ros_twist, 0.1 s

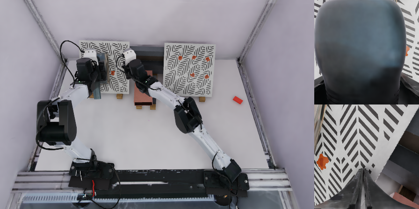R 532 218 129, 78 60 -21, 61 -79 0, 0. L 465 359 157, 89 13 -43, 13 -99 -2, 65. Camera -173 -6 928, 51 4 -86, 8 -100 0

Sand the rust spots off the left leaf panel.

right_twist: {linear: {x: 0.000, y: 0.000, z: 0.000}, angular: {x: 0.00, y: 0.00, z: 0.00}}
right_gripper: {position: 0.000}
left_twist: {linear: {x: 0.006, y: 0.027, z: 0.020}, angular: {x: 0.00, y: -0.02, z: 0.11}}
left_gripper: {position: 0.023}
